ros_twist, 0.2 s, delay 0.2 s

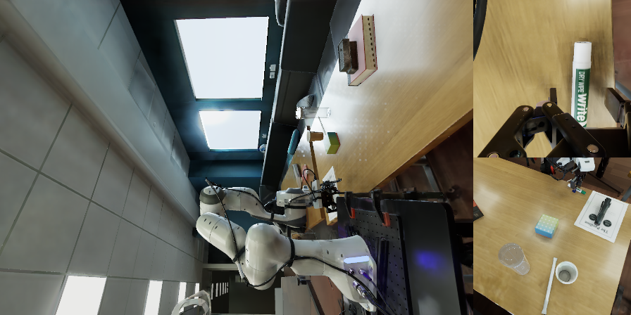R 190 377 16, 0 0 -100, -98 -19 0, 57. Camera 207 -832 514, 16 99 4, 0 4 -100

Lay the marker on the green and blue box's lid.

twist: {linear: {x: 0.000, y: 0.000, z: 0.000}, angular: {x: 0.00, y: 0.00, z: 0.00}}
gripper: {position: 0.053}
